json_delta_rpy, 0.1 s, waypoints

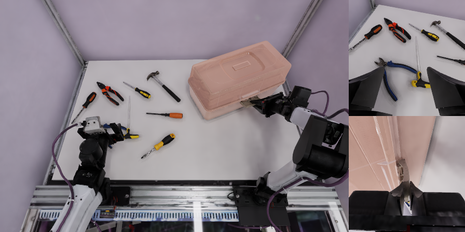R 387 -330 107, 73 33 -59, -54 -24 -81, 9. L 259 309 122, 98 9 -16, 11 -99 11, 92. Camera -126 11 858, 51 2 -86, 1 -100 -2

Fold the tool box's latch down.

{"right": {"position": {"x": -71.2, "y": -29.5, "z": 1.2}, "rotation": {"roll": -0.3, "pitch": 2.4, "yaw": 0.3}, "grip": 0.00}, "left": {"position": {"x": 0.0, "y": 0.0, "z": 0.2}}}
